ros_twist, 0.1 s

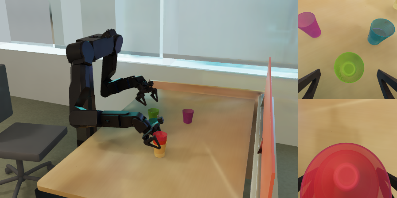R 510 -314 78, 70 11 -71, 15 -99 0, 96. L 317 96 130, 64 -34 -69, -47 -88 0, 99. Camera 933 -1674 836, -32 88 -34, 94 34 0

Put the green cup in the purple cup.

right_twist: {linear: {x: 0.000, y: 0.000, z: 0.000}, angular: {x: 0.00, y: 0.00, z: 0.00}}
right_gripper: {position: 0.097}
left_twist: {linear: {x: 0.007, y: 0.003, z: -0.018}, angular: {x: -0.02, y: 0.04, z: 0.00}}
left_gripper: {position: 0.099}
